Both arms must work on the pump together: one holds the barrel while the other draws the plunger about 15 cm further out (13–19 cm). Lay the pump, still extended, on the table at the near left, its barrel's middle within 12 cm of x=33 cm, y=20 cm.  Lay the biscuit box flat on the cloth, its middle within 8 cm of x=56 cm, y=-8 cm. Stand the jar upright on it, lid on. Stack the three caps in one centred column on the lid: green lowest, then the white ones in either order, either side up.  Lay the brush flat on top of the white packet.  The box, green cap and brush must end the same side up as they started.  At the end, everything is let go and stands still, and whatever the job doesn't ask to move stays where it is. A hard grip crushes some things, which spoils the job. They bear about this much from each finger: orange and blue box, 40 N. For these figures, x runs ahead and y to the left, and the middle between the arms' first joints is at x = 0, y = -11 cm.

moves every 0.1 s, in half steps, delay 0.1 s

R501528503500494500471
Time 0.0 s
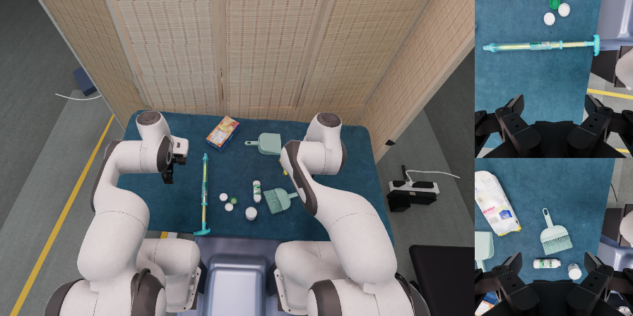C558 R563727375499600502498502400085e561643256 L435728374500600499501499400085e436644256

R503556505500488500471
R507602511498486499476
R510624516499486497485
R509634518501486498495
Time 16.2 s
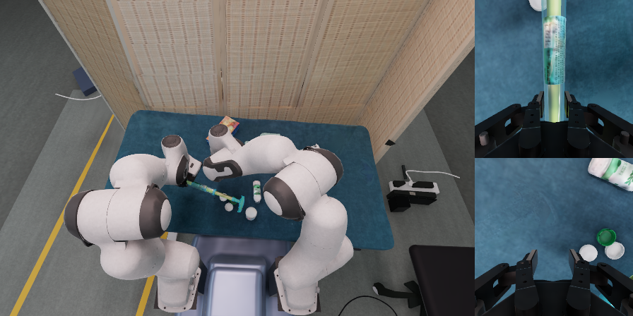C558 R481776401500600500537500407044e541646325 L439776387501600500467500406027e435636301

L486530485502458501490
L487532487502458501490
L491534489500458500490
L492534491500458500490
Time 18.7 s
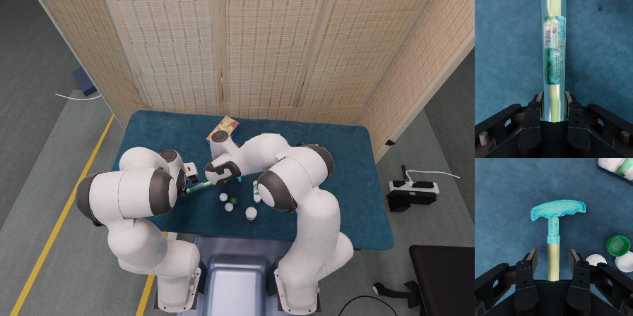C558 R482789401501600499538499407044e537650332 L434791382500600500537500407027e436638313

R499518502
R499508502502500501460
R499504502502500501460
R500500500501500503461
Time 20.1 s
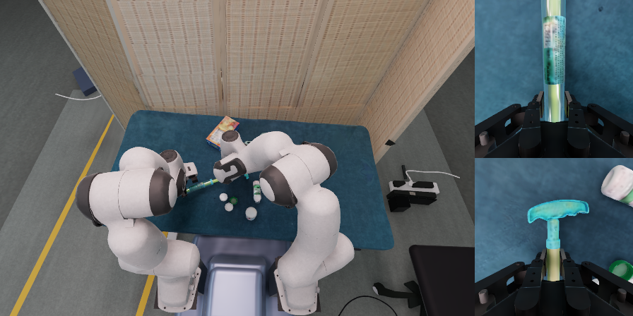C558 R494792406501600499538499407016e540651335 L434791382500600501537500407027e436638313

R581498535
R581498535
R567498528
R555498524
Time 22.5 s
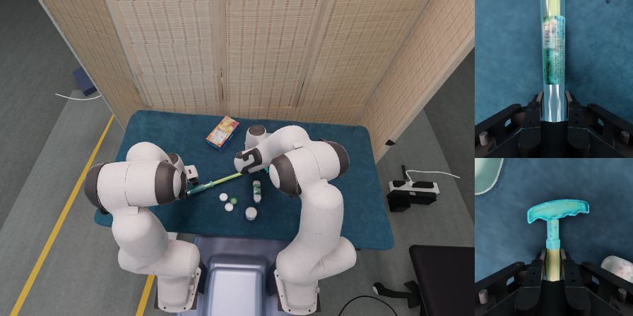C558 R518797417500600500538500407021e548653341 L434797381500600500537500407031e437640321

R502504494498500499509 L499500504500498500511
R502502494 L501500504
hold
hold
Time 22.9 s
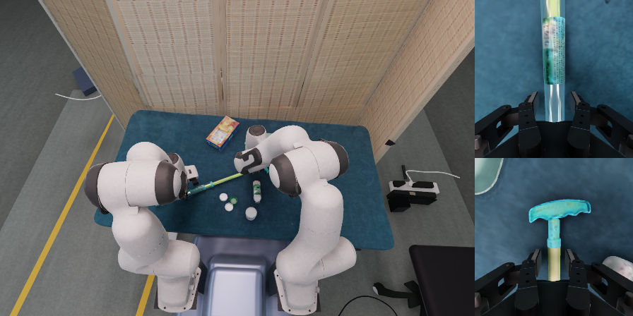C558 R518798417500600499538499407034e548653341 L434797382500600500537500407045e437640321

hold
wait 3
R500480500 L500480500
R500460500 L500460500
R499430489500490500500 L499424502
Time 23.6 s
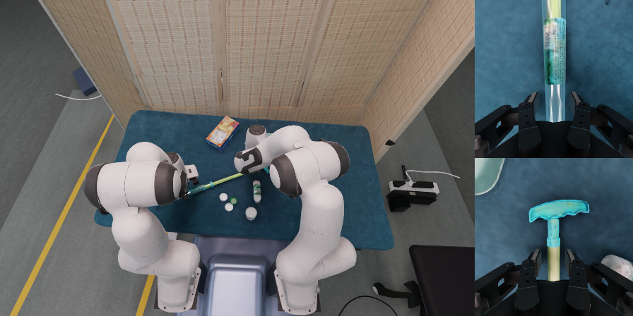C558 R519795417500600499538499407034e548652339 L434795382500600500537500407045e436640318

R500416475500478500500 L500408500
R496428436500472500540 L510400527499516504500
R496446404499470502540 L520404553498530506500
R492476382499470502540 L536436590498532508540
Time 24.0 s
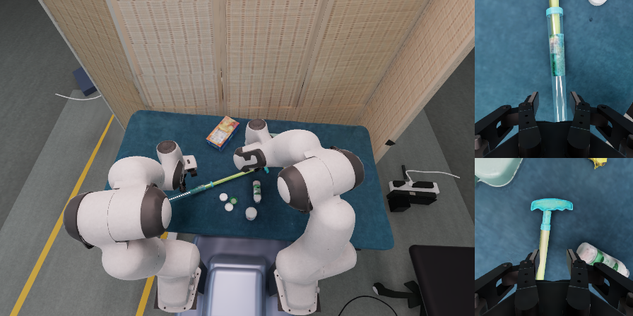C558 R518780408501600499553499415043e551643325 L435776386499600500529501404045e435636301

R494488384501470503530 L542464604496530505540
R493500386502470501521 L541498612498530506537
R490504383501470503512 L540506616498532506528
R490504383501470503500 L540506614499532508519
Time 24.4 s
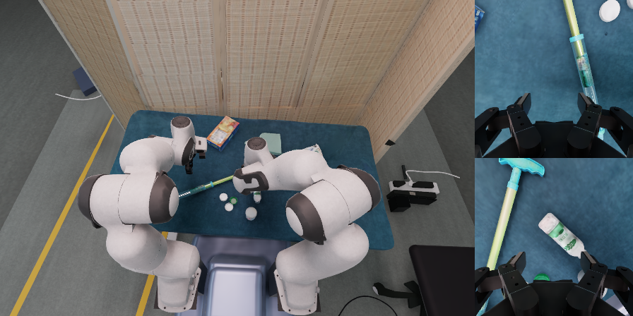C558 R517778383501600499571499430076e554637306 L444769408494600500506501400071e438638313

R492504384499470502500 L542506615499532508510
R493502405499470502500 L542508617500532506500
R492502428501470503500 L540510616500532506500
R493500456501470503500 L539508618500532506500
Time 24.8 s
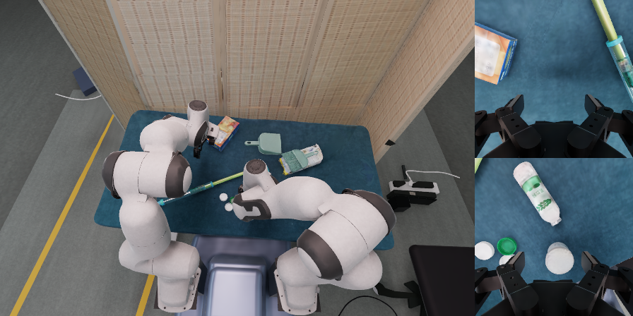C558 R516779361501600499585499448078e557636290 L453771432490599503481501402085e443646332

R495502463499470502500 L542506617500532506500
R497500484499484502500 L542508617502532507500
R499500496 L540508616502530507500
R499500504 L542508617502530507500
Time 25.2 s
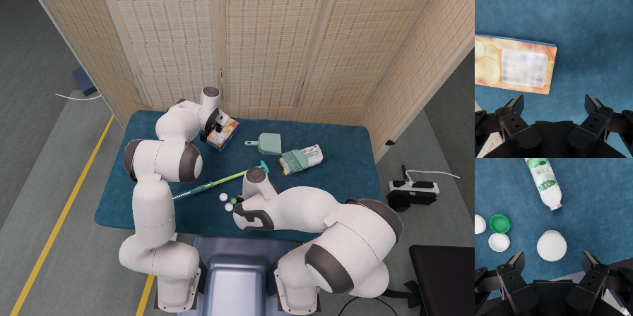C558 R515779355501600499593499462078e559636285 L462773456487599507458501409085e447658348

R497500501 L543506619502532507500
L543508619504532508500
L543508619503532505500
L533506597503532505500
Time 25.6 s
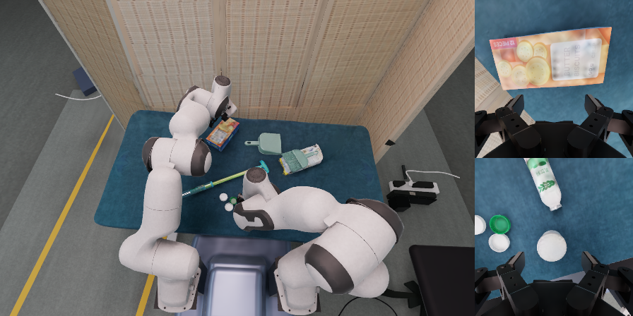C558 R515779355501600499592499462078e559636285 L471775481485598513437501422085e451676362

L526502576504532506500
L518500548504532506500
L515498537504532506500
L505498518503518503500
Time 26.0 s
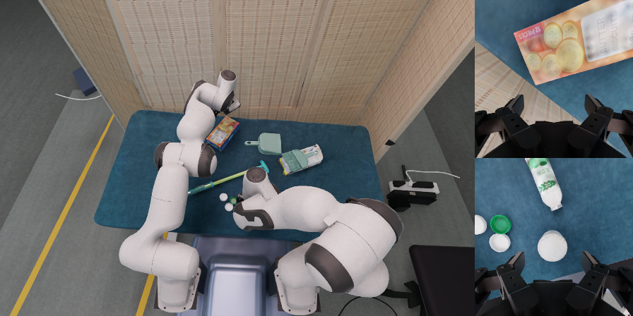C558 R515779355500600499592499462078e559636285 L476777495485597519420500440085e454692369

L502498507
hold
hold
hold
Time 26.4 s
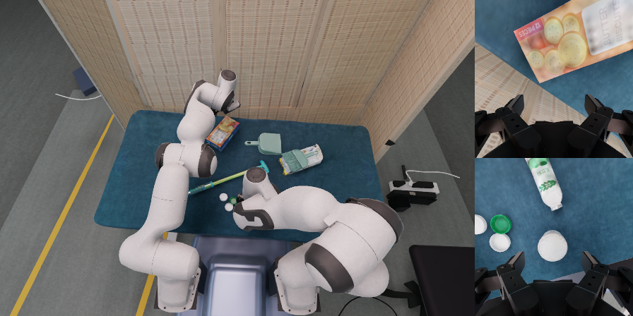C558 R515779355500600499593500462078e559636285 L477777496486597521418500443085e454694370

hold
hold
hold
hold
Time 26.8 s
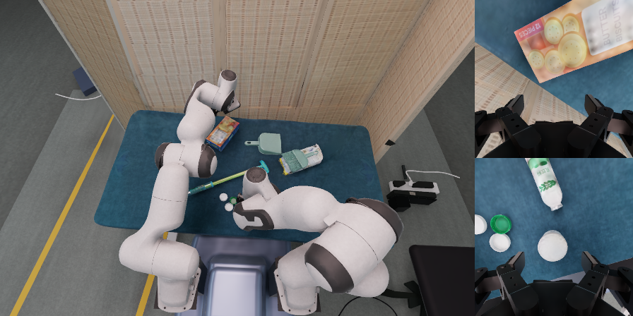C558 R515779355500600499593500462078e559636285 L477776496486597521417500444085e454694370

hold
L501522504
L502544507
L503560509
L503556509
L502548507
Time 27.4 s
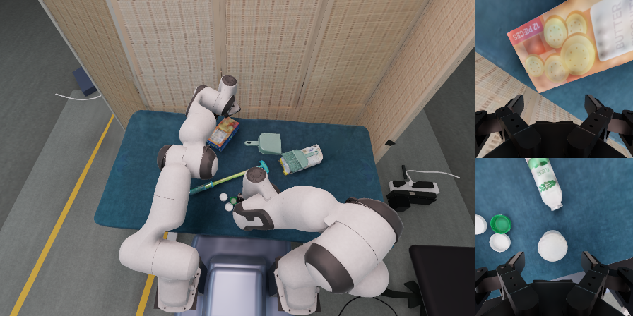C558 R515779355500600499593500462078e559636285 L477786497486597521417500444085e454700371

L501548504
L500546500
L501540496
L501520490
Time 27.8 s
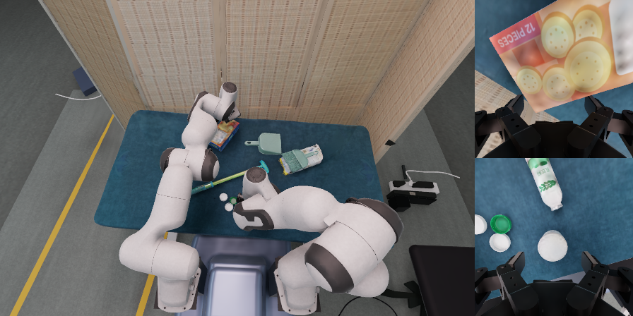C558 R515779355500600499593500462078e559636285 L477796497486597521417500444085e455706372

L501508485
L501500479
L499498477
L502502467
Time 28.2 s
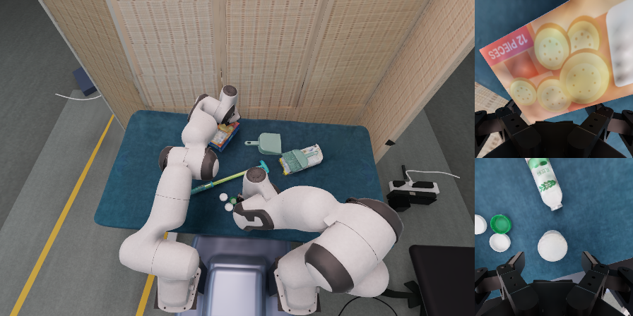C558 R515779355500600499593500462078e559636285 L478797494486597521417500444085e455701371

L503502459
L505500447
L503498440
L504500438
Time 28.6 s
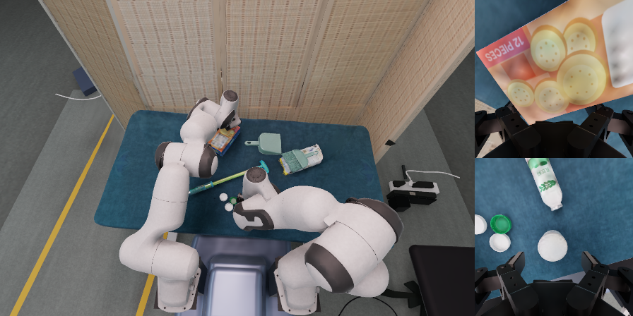C558 R515779355500600499593500462078e559636285 L479797485486597521417500444085e455690368

L503500440
L505502441
L505500441
L507500441
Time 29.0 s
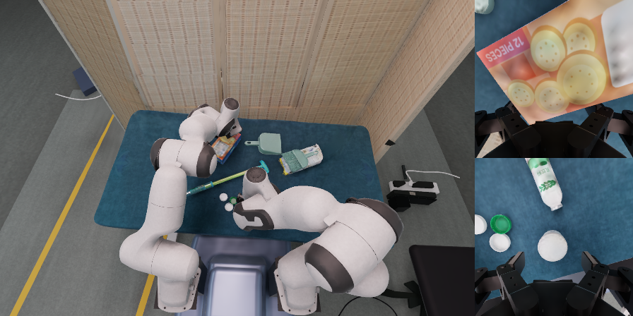C558 R515779355500600499593500462078e559636285 L480797472486597521417500444085e455679363

L509500442
L512500451
L513500460
L510500476
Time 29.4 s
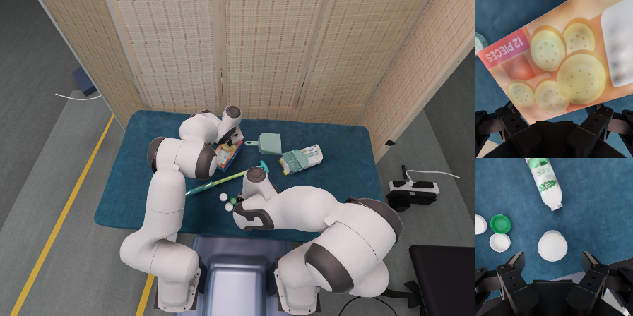C558 R515779355500600499593500462078e559636285 L482797461486597521417500444085e456672358

L506500481
L501496498
L498494512
L498494514
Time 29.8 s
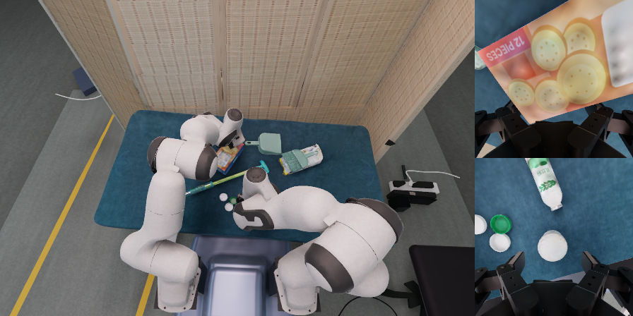C558 R515779355500600499593500462078e559636285 L484797458486597522417500444085e457670357

L500500506
L502504501
hold
hold
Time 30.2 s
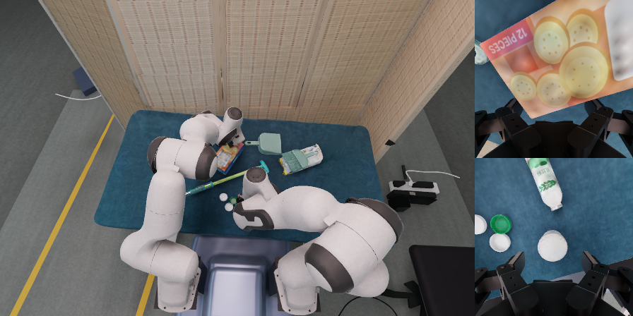C558 R515779355500600499593500462078e559636285 L483796459485597522417500444085e457670357

hold
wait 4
R499516502 L502480501
R499534502 L502460501
R499546502 L490428492496494499500
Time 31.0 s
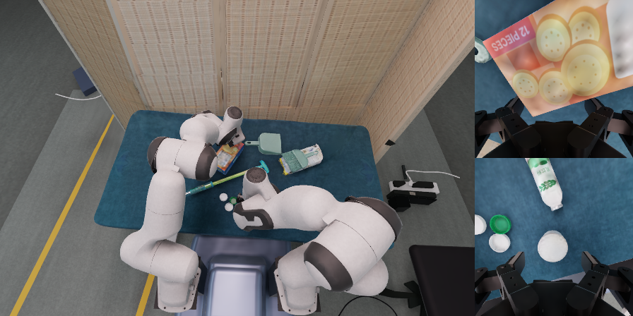C558 R515781355500600499592500462078e558636287 L484794460486597522417500444085e456669356

R499542502 L478414484493490496500
R499534504 L445422467492486493500
R497532503 L423438454492484493500
R499526504 L405464442492486493500
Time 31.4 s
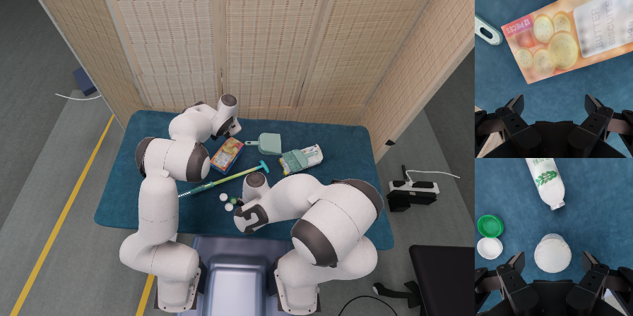C558 R515789355500600499593500462078e553636298 L476778456487598516423500436085e451660349

R497520501 L405476444492486493500
R499508502501500498460 L404488441492484491500
R497504501501500498460 L401492442494484492500
R499500502500500500460 L401492442494486492500
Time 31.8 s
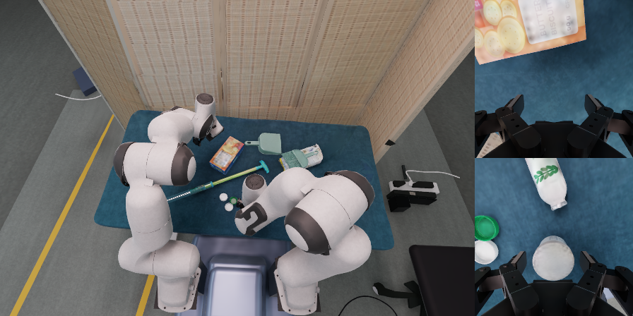C558 R514793355500600499593499462068e550637304 L455774445491599508431500428085e442651341

R499500502500500500460 L403492443494486492500
R499500502500500500460 L421494453494484492500
R500500500500500500460 L439496461494484492500
R500500500500500500460 L464498474494486492500
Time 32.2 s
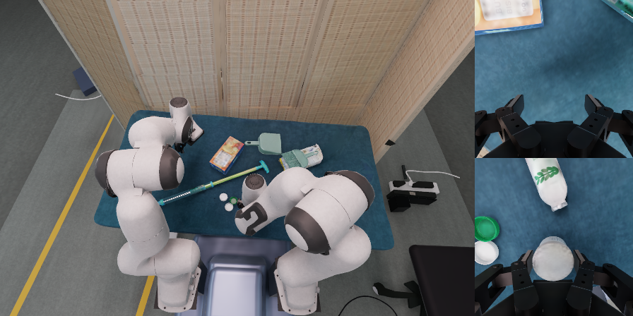C558 R514793355500600499593499462054e550637304 L436772435496600503440500420085e436646334

L471498480494486492500
L485498489497492495500
L496496494
L505498497
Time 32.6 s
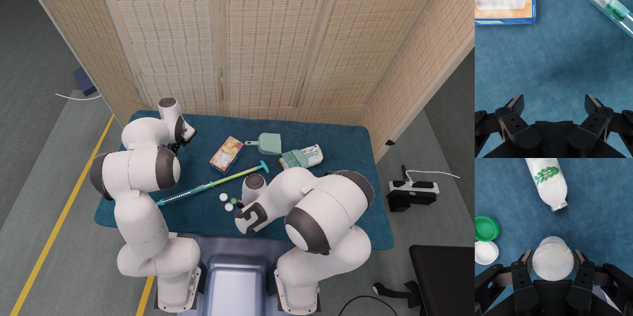C558 R514793355500600499593499462054e550637304 L430772432500600500446500416085e434645332

hold
hold
hold
hold
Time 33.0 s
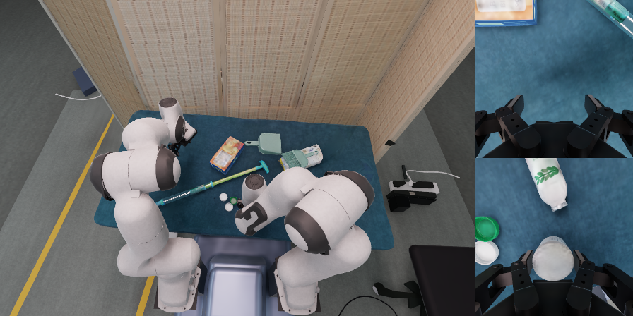C558 R514793355500600499593499462054e550637304 L431772431500600500446500416085e434645332

hold
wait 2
R500484500
R500470500
R494448513
